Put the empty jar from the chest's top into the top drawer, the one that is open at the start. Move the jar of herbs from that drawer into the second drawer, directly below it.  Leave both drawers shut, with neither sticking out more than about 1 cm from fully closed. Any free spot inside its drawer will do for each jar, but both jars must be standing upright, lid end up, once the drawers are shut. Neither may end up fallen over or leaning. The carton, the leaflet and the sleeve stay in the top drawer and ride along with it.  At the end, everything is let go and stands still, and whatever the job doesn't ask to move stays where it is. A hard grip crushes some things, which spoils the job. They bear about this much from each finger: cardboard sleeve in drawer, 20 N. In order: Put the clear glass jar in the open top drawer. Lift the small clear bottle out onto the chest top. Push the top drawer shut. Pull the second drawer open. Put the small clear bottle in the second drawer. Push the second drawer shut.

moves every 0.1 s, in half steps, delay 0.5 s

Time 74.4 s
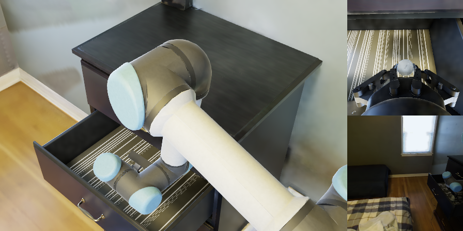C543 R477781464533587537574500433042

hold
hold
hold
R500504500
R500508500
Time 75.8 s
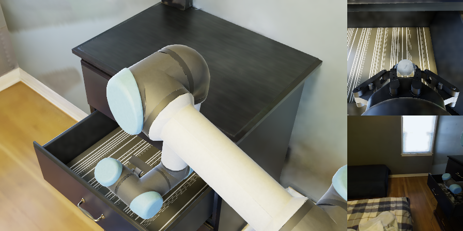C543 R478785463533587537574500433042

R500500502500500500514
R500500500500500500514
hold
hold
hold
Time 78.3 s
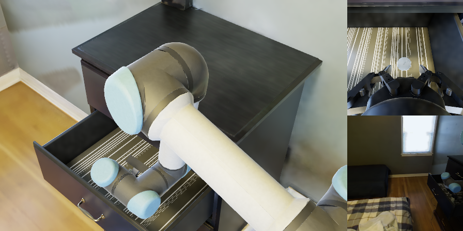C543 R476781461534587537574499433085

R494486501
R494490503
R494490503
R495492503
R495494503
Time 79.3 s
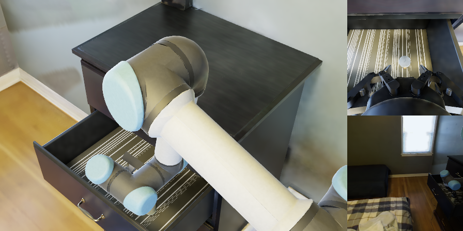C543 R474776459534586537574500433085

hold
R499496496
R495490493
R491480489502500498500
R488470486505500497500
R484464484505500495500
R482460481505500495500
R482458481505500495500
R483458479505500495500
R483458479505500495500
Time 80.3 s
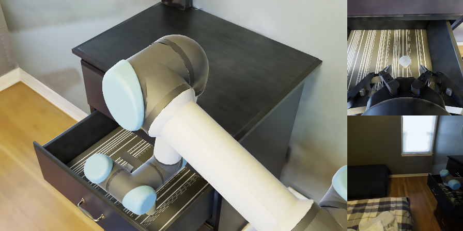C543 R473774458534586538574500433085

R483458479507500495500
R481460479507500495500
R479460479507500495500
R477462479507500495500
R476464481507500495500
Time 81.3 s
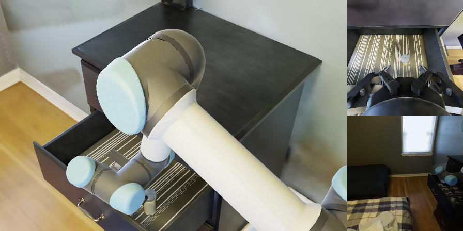C543 R468763452539582542574500433085

R461488476511500491500
R461492476512500489500
R461496474512500489500
R461498473512500487500
R459500472512500487500
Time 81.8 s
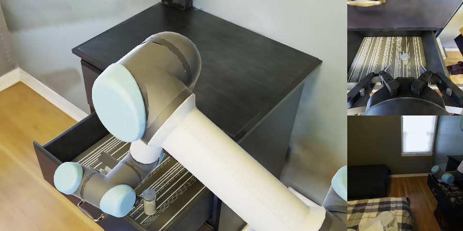C543 R463759448542578546574500433085

R459500472512500487500
R461500473512500487500
R461502473512500489500
R462502471512500489500
R462502471512500487500
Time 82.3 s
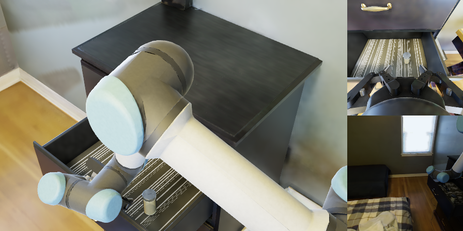C543 R458757445546573551574500433085

R461502473512500487500
R465506475512500487500
R469510478512500489500
R474518480511500491500
R480526485509500491500
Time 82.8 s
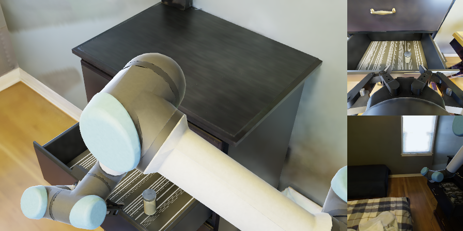C543 R451756441550566555574500433085

R489536490507500493500
R495544495507500493500
R500550498505500493500
R502552500505500493500
R504554501505500493500
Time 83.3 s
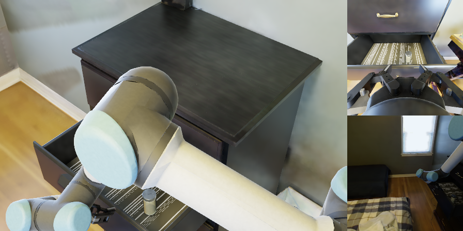C543 R446756437554560559574500433085

R504554503505500495500
R507550505505500495500
R509548507505500497500
R516540514
R522532519
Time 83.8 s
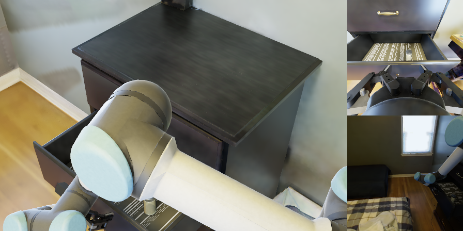C543 R445762437556556561574500433085

R527524526
R532516531
R536512535
R538510535
R539508538
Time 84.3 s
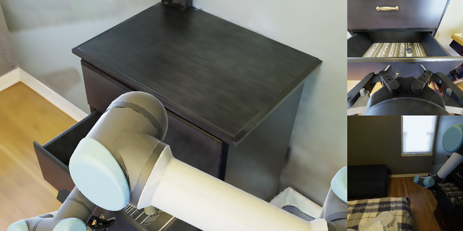C543 R446768438556554563574500433085

R539508538
R539506540
R539506540
R539504540
R539504540
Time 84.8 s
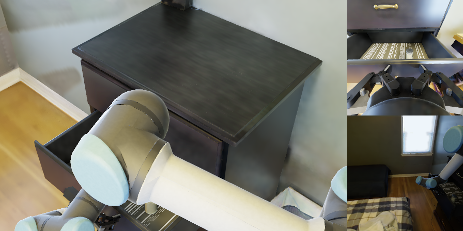C543 R450769442556554563574501433085

R539504540
R539502540
R537502539
R537502539
R537502539
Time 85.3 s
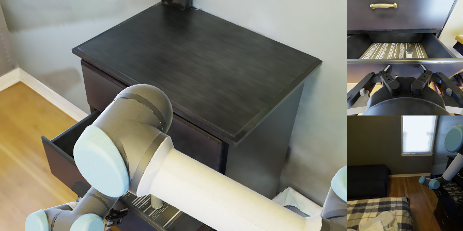C543 R455770448556553563574500433085

R537502539
R539502540
R539502542
R539502542
R539504542
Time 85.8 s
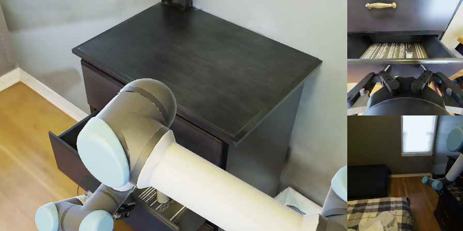C543 R460770453556554563574500433085

R539504540
R539504540
R541506540
R539506540
R541506540
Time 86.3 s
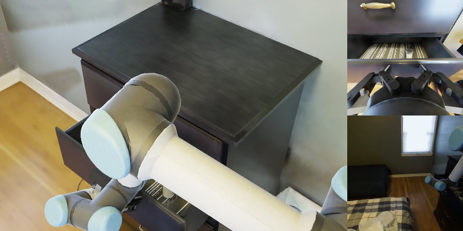C543 R465769459556554563574500433085

R539506540
R541506538
R541506538
R541506538
R541506538
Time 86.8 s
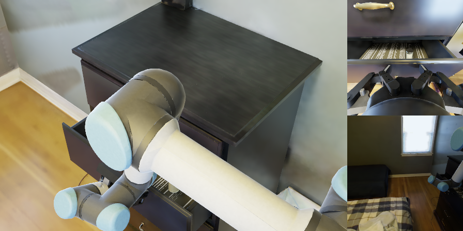C543 R470769465556554563574500433085

R541506538
R541506538
R541506538
R541506538
R541506538
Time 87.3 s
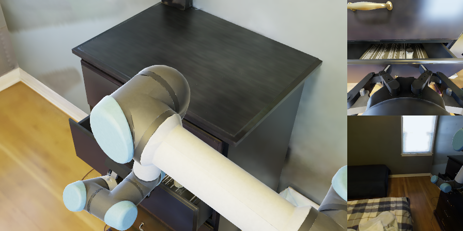C543 R475769470556554563574501433085

R541506538
R541506538
R541506538
R541506538
R539506538
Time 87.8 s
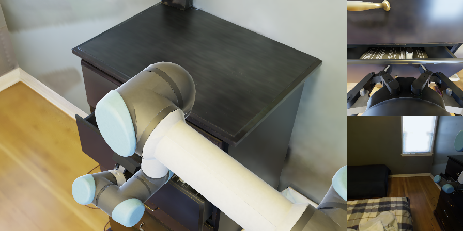C543 R479769475556554563574501433085

R538506535
R536506533
R530506528
R527506524
R522506519
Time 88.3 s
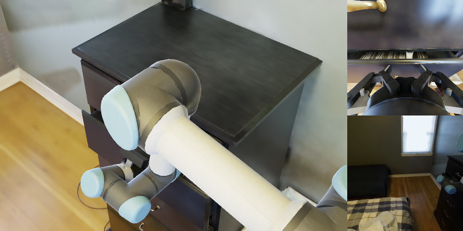C543 R484769481556554563574501433085

R518506515
R515506510
R511506508
R509506505
R508508503
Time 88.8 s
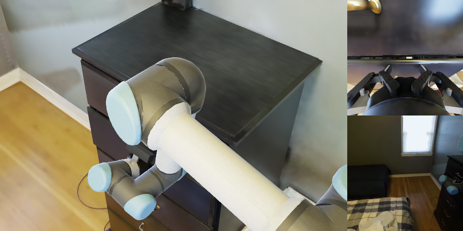C543 R489769486556553563574500433085

R504504499
R501502494
R492496487
R485490480
R477482473
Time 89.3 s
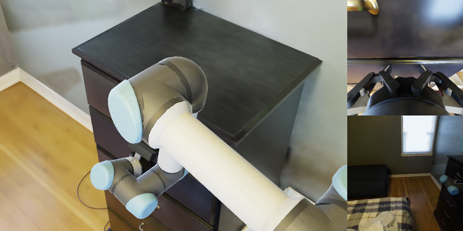C543 R490769487557553563574500433085

R474476470
R472474470
R470472468
R472474470
R473476474
R477478477
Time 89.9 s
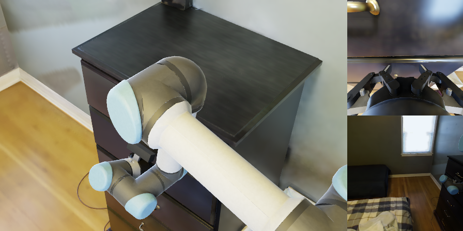C543 R488768484557554562574500433085

R482484483
R487488488
R491492493
R494494497
R496494499
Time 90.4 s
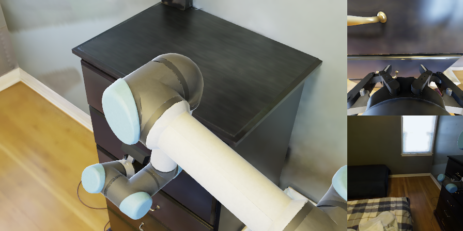C543 R485765480557554562574500433085

R498496500
hold
hold
hold
hold
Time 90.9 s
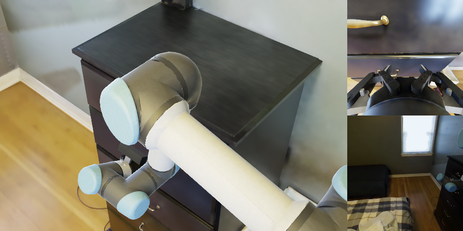C543 R483764479557554562574500433085

hold
hold
hold
hold
hold
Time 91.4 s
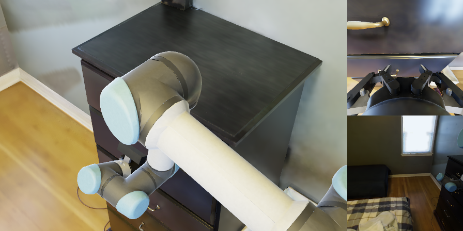C543 R483764479557553563574500433085

hold
hold
hold
hold
hold
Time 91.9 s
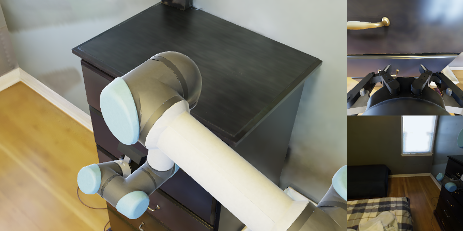C543 R483763479557553563574500433085

hold
hold
hold
hold
hold
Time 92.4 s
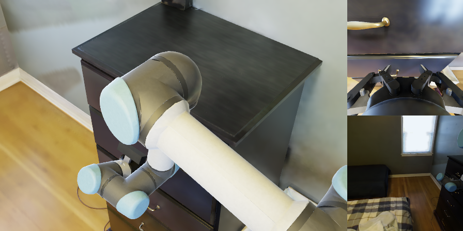C543 R483763479557553563574500433085

done
